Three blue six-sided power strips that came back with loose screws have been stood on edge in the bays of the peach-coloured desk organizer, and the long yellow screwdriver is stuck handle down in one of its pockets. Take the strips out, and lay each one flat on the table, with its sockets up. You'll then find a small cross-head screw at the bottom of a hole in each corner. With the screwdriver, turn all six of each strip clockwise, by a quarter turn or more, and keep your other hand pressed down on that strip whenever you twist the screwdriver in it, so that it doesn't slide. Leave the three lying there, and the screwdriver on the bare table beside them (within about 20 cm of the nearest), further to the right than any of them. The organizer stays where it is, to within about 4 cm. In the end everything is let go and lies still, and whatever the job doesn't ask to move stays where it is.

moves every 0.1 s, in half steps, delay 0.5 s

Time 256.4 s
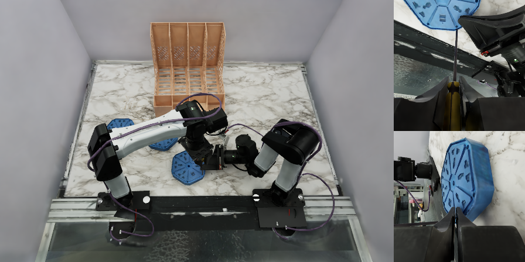C561 R512737338404528510529590532000 L510700329503600500586497551017

R503516497495502493500 L499502504
R503516497495502493500 L497502506
R503516497495502493500 L497502506
R503516497495502493500 L497502506
R503516497495502493500 L499502504
R501516499495502493500 L499502504
R503516497495502493500
R501516499495502493500
R503516497495502493500
R501516499495502493500
R503516497495502493500
R504516498495502493500
R501516499495502493500
R503516497495502493500
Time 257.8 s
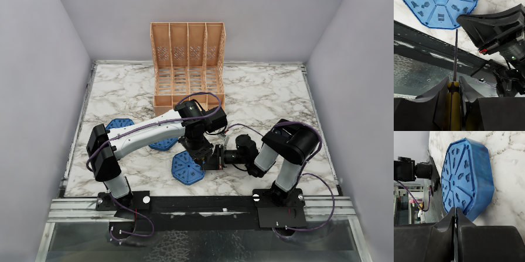C561 R512737338404528510529590532000 L510699329505600501586496551017

R503516497495502493500
R503516497495502493500 L499502499499506501490
R501516499495502493500 L496502499501512501490
R501516499495502493500 L497502500499510501490
R503516497495502493500 L500504500499504501490
R503516497495502493500 L501512501497500506490
R503516497495502493500 L503522500495498509490
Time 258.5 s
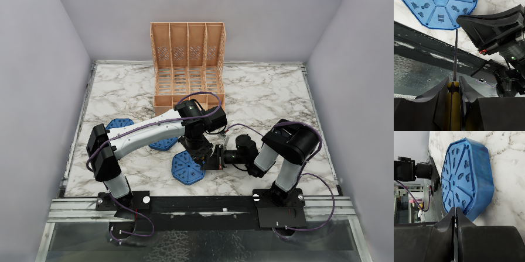C561 R512737338404528510529590532000 L510699330505600501586495550017

R503516497495502493500 L501528499495500509490
R503516497495502493500 L500528497493500510490
R501516499495502493500 L498518496496500507490
R503516497495502493500 L498516496497500506490
R503516497495502493500 L497516497497500506490
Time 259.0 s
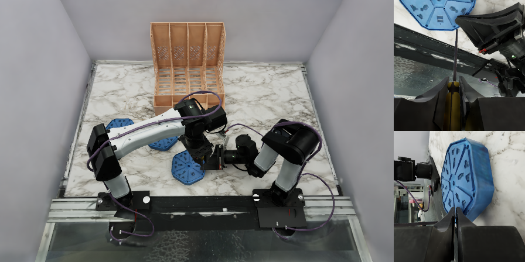C561 R512737338404528510529590532000 L510699330505600501588495547017

R503516497495502493500 L498516496497500506490
R501516499495502493500 L498516496497500506490
R503516497495502493500 L497516497497500506490
R503516497495502493500 L497514497497498506490
R501516499495502493500 L497514497497500506490
R503516497495502493500 L497514497497500506490
R503516497495502493500 L497514497
R503516497495502493500 L497514497
R501516499495502493500 L497514497
R503516497495502493500 L497514497
R503516497495502493500 L493496496501498499490
R503516497495502493500 L490480496504498493490
R503516497495502493500 L491478492502494491490
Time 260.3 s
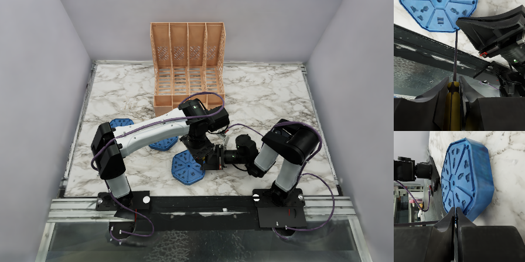C561 R512737338404528510529590532000 L511701330502600500588498547017

R503516497495502493500 L492478488502492491490
R503516497495502493500 L495484487503492494490
R503516497495502493500 L498490490500494497490
R501516499495502493500 L497492494
R503516497495502493500 L497492494
R503516497495502493500 L498492493
R501516499495502493500 L498492493
R501516499495502493500 L498492493
R503516497495502493500 L498492493
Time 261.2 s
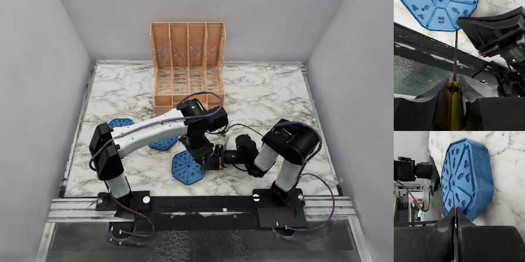C561 R512737338404528510529590532000 L510700330503600500587497550017

R503516497495502493500 L498492493
R503516497495502493500 L497492494
R503516497495502493500 L498494496
R503516497495502493500 L497496497
R503516497495502493500
R503516497495502493500
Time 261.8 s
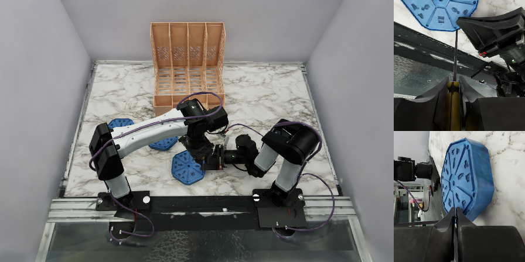C561 R512737338404528510529590532000 L510700330503600500586497551017

R503516497495502493500
R503516497495502493500
R503516497495502493500
R501516499495502493500 L497500503500504500490
R503516497495502493500 L496500504501508499490
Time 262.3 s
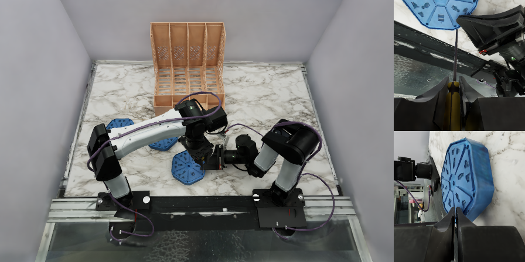C561 R512737338404528510529590532000 L510699330504600501586496551017

R503516497495502493500 L496500504503508500490
R501516499495502493500 L496500504503506500490
R503516497495502493500 L497498506
R503516497495502493500 L499498504
R501516499495502493500 L499498504
R503516497495502493500 L499498504
R501516499495502493500 L499498504
R503516497495502493500
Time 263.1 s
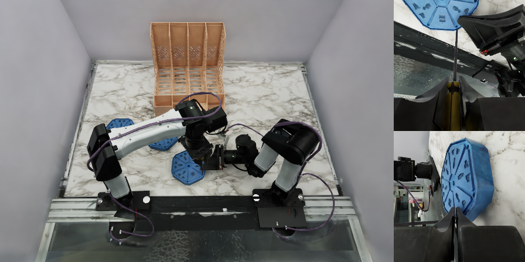C561 R512737338404528510529590532000 L510699329504600501587497550017

R503516497495502493500
R503516497495502493500
R501516499495502493500
R501516499495502493500
R503516497495502493500
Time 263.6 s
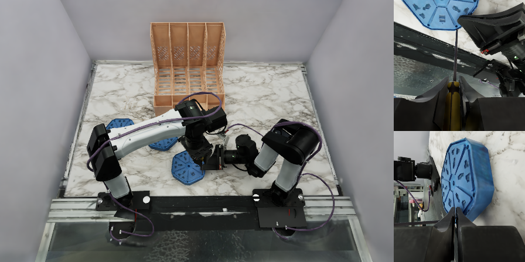C561 R512737338404528510529590532000 L509699329504600501588496548017

R503516497495502493500 L502500504500494500490
R501516499495502493500 L503500506497486500490
R501516499495502493500 L502500504499490501490
R503516497495502493500 L502500504500492500490
R503516497495502493500 L502508504497496503490
R503516497495502493500 L504518504497496506490
R503516497495502493500 L504522504496496507490
R501516499495502493500 L506526505495496509490
R503516497495502493500 L503526506495496509490
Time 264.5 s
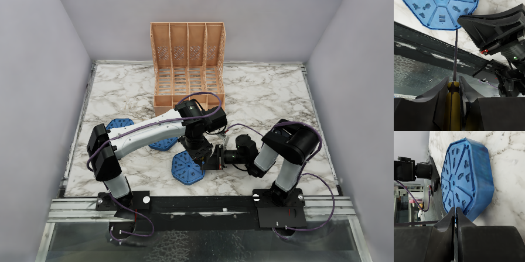C561 R512737338404528510529590532000 L510699329504600501587496549017

R503516497495502493500 L503522506496496507490
R503516497495502493500 L503516506497496506490
R503516497495502493500 L503514506497496506490
R501516499495502493500 L503516506497496506490
R501516499495502493500 L503514506496496504490
R503516497495502493500 L503512506497496503490
R503516497495502493500 L503506503
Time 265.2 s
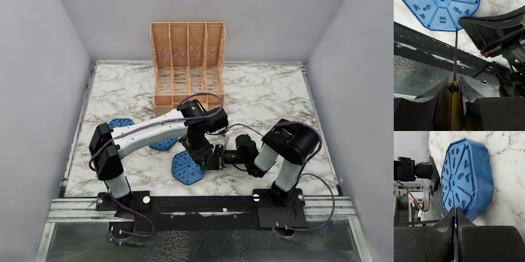C561 R512737338404528510529590532000 L510700329502600500587498549017

R503516497495502493500
R503516497495502493500
R503516497495502493500
R503516497495502493500
R503516497495502493500
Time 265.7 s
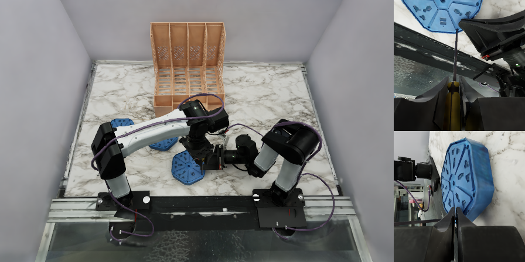C561 R512737338404528510529590532000 L510702330500600499587500550017

R503516497495502493500 L498506496500502503490
R503516497495502493500 L498510490499504504490
R503516497495502493500 L496510502499500504490
R503516497495502493500 L495512512499496504490
R503516497495502493500 L495512509500546503490
R503516497495502493500 L497514500503598500490
R503516497495502493500 L494514497508646500490
R503516497495502493500 L491514498510674498490
R503516497495502493500 L485512502511686497490
R503516497495502493500 L479512505513694495490
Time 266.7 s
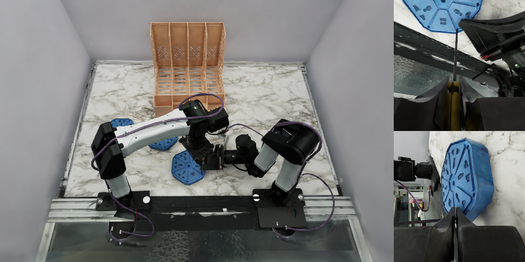C561 R512737338404528510529590532000 L510702330501600498587501550017

R501516499495502493500 L479512511513698495490
R501516499495502493500 L481512518513702498490
R501516499495502493500 L491510519514704499490
R503516497495502493500 L498510520516708501490
R503516497495502493500 L502510513516712501490
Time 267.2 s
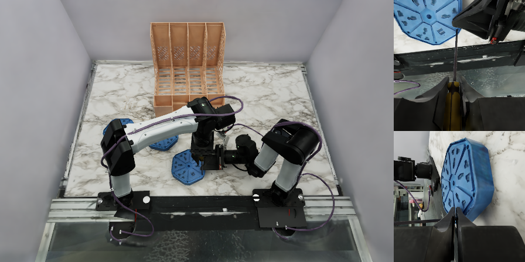C561 R512737338404528510529590532000 L511702330503600500597497476017

R503516497495502493500 L506510505516714501490
R503516497495502493500 L506510503516714504490
R503516497495502493500 L504510498516716504490
R503516497495502493500 L496510496510676504490
R501516499495502493500 L488510495507638504490
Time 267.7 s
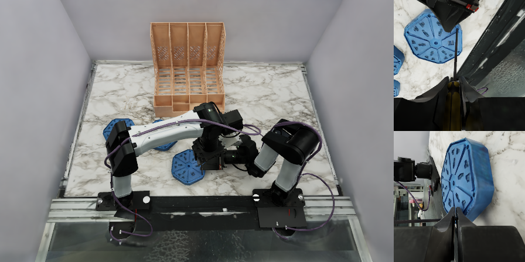C561 R512737338404528510529590532000 L510702329510600499527497404017

R501516499495502493500 L481488494507590498490
R503516497495502493500 L477466495510552490490
R503516497495502493500 L477458495508530488490
R503516497495502493500 L480450495508518486490
R501516499495502493500 L466458501501462490490
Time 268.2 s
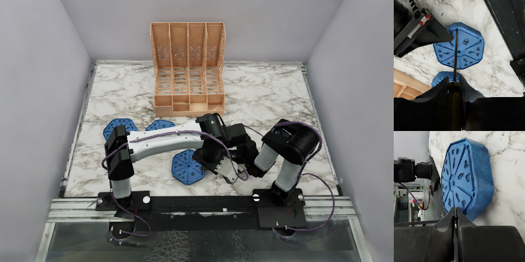C561 R512737338404528510529590532000 L509702328510599497430505429017

R501516499495502493500 L452474502491408492490
R503516497495502493500 L445484515483362495490
R503516497495502493500 L443488526481336494490
R501516499495502493500 L463488537480326492490
R503516497495502493500 L487488537480322492490
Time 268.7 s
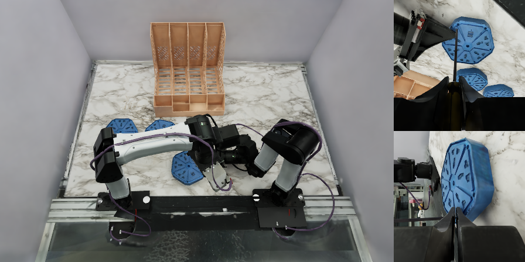C561 R512737338404528510529590532000 L507698328515599499415512449017

R503516497495502493500 L524488536480320489490
R501516499495502493500 L552492532480320489490
R503516497495502493500 L560498517477320490490
R501516499495502493500 L557498506477318490490
R503516497495502493500 L544494497477316492490
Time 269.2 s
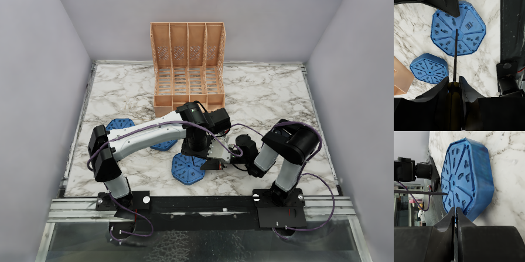C561 R512737338404528510529590532000 L500698335514599504479507403017

R503516497495502493500 L535490497478314491490
R501516499495502493500 L531488499480312492490
R501516499495502493500 L524490500479312494490
R503516497495502493500 L517488497483354495490
R503516497495502493500 L511484497488394495490
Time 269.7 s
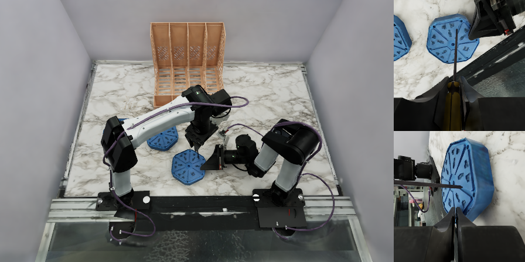C561 R512737338404528510529590532000 L507700343509599507576497435017

R503516497495502493500 L508484497494438495490
R501516499495502493500 L503484494497466494490
R503516497495502493500 L500484492498484493490
R503516497495502493500 L497484492500492494490
R503516497495502493500 L497482492500498494490
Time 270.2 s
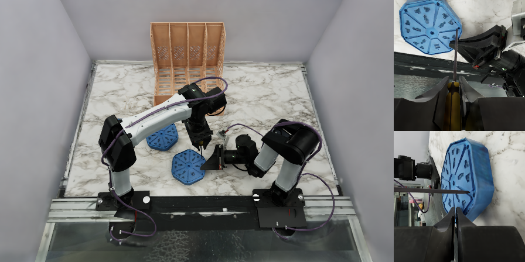C561 R512737338404528510529590532000 L510701345503600504595496532017

R503516497495502493500 L497480492501500493490
R503516497495502493500 L497482492501500493490
R503516497495502493500 L498486493
R501516499495502493500 L500494497
R503516497495502493500
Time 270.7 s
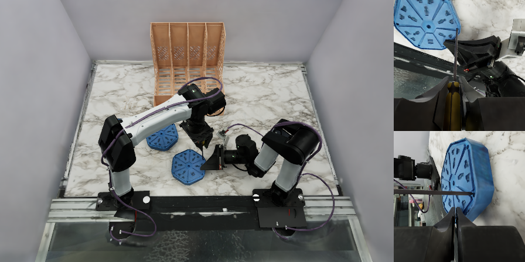C561 R512737338404528510529590532000 L511701346502600502586497551017

R501516499495502493500 L503506500
R503516497495502493500 L503506500
R503516497495502493500 L503506500
R503516497495502493500 L501506501
R503516497495502493500 L501506501
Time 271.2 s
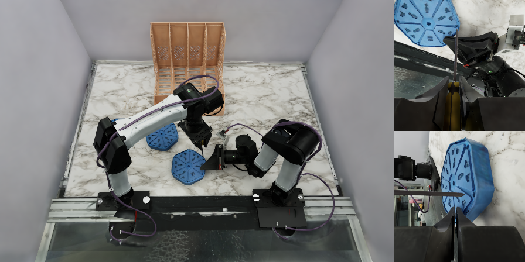C561 R512737338404528510529590532000 L510698345506600504585493552017

R503516497495502493500 L501506501
R503516497495502493500 L501506501
R501516499495502493500 L501506501
R503516497495502493500 L503504506499488501490
R503516497495502493500 L505502510497476500490
R503516497495502493500 L502500507497480500490
R503516497495502493500 L500498506500490500490
R503516497495502493500 L499510504497496503490
R503516497495502493500 L502522504496498507490
R503516497495502493500 L502526504495498509490
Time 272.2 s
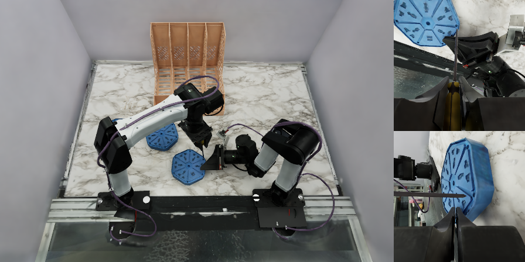C561 R512737338404528510529590532000 L510699345505600503584494554017

R503516497495502493500 L502526504495500509490
R503516497495502493500 L500512503
R503516497495502493500 L499504501
R503516497495502493500 L499504501
R503516497495502493500 L499504501
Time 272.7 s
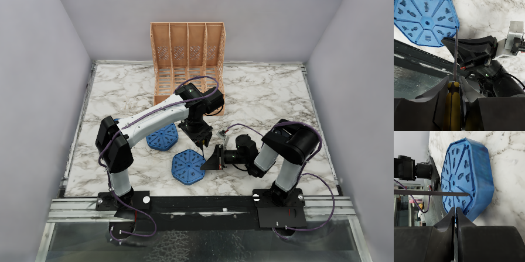C561 R512737338404528510529590532000 L510700346503600502582496557017

R503516497495502493500 L499504501
R503516497495502493500 L499504501
R503516497495502493500 L499504501
R503516497495502493500 L499504501
R503516497495502493500
R503516497495502493500
R503516497495502493500
R503516497495502493500
R501516499495502493500
R503516497495502493500 L500506494
R501516499495502493500 L498510490497502503490
R501516499495502493500 L496510499497498503490
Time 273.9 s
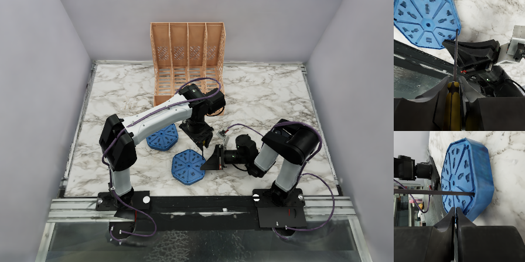C561 R512737338404528510529590532000 L511702346501600500582499558017

R503516497495502493500 L490512510497494503490
R503516497495502493500 L492512506500546503490
R503516497495502493500 L494514497504598501490
R503516497495502493500 L494514495511646500490
R501516499495502493500 L490514496513670498490
R503516497495502493500 L483514501515682498490
R503516497495502493500 L479514502517690499490
R503516497495502493500 L479514508517694499490
R503516497495502493500 L482514513517696502490
R503516497495502493500 L488514516517696505490
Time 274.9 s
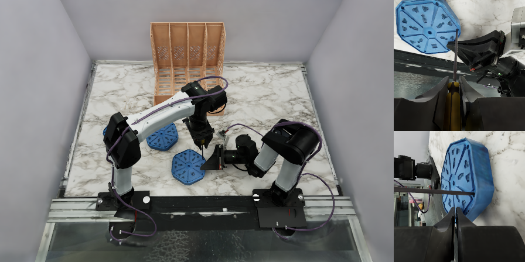C561 R512737338404528510529590532000 L511702346503600500597497523017

R503516497495502493500 L495514517517698505490
R503516497495502493500 L499512510519698506490
R503516497495502493500 L504512504517698508490
R503516497495502493500 L504512501517698508490
R503516497495502493500 L503512500514698508490
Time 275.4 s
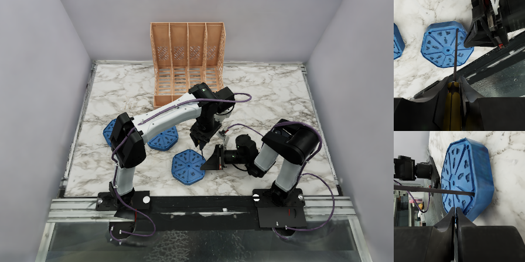C561 R512737338404528510529590532000 L510702345510599503567495426017

R503516497495502493500 L493512499510654507490
R501516499495502493500 L486514498506612508490
R503516497495502493500 L480492495507566501490
R501516499495502493500 L477468492508538494490
R503516497495502493500 L473448491512520487490
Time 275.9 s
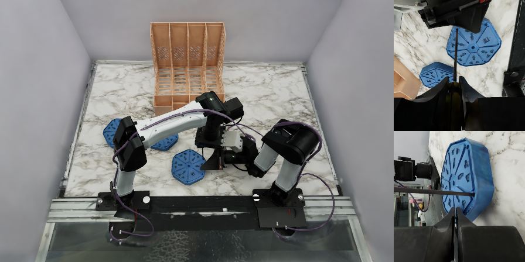C561 R512737338404528510529590532000 L510702344511599500452505413017

R503516497495502493500 L470426491515512481490
R503494497495502493500 L463416496509466476490
R501472499495502493500 L457412499503424473490
R506452497494502495500 L459424500496394472490
R506434497 L463430504490380472490
